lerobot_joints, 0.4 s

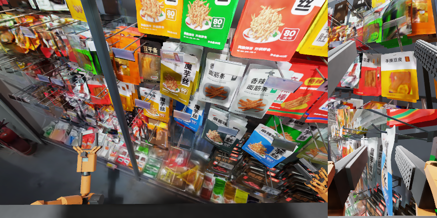R joints 89 -53 -70 -30 145 96 -127, 350 -597 118, 82 55 19, 55 -83 2, 39. L joints -101 -92 131 -12 -38 -106 10, 537 385 91, 81 1 59, 1 -100 0, 72. Torso joints 17. Base. Camera 53 -1 763, 70 -1 -71, -1 -100 0
{"right_j1.pos": 88.5, "right_j2.pos": -52.7, "right_j3.pos": -69.7, "right_j4.pos": -30.2, "right_j5.pos": 145.0, "right_j6.pos": 95.8, "right_j7.pos": -126.9, "right_grip.pos": 54, "left_j1.pos": -100.7, "left_j2.pos": -91.9, "left_j3.pos": 131.0, "left_j4.pos": -12.0, "left_j5.pos": -37.7, "left_j6.pos": -105.8, "left_j7.pos": 10.2, "left_grip.pos": 100, "t1.pos": 17.1, "forward.pos": 0.0, "left.pos": 0.0, "turn_left.pos": 0.0}

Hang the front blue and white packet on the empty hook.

{"right_j1.pos": 79.7, "right_j2.pos": -55.6, "right_j3.pos": -63.0, "right_j4.pos": -38.0, "right_j5.pos": 145.5, "right_j6.pos": 94.0, "right_j7.pos": -126.3, "right_grip.pos": 56, "left_j1.pos": -100.7, "left_j2.pos": -91.9, "left_j3.pos": 131.0, "left_j4.pos": -12.0, "left_j5.pos": -37.7, "left_j6.pos": -105.8, "left_j7.pos": 10.2, "left_grip.pos": 100, "t1.pos": 17.1, "forward.pos": 0.0, "left.pos": 0.0, "turn_left.pos": 0.0}
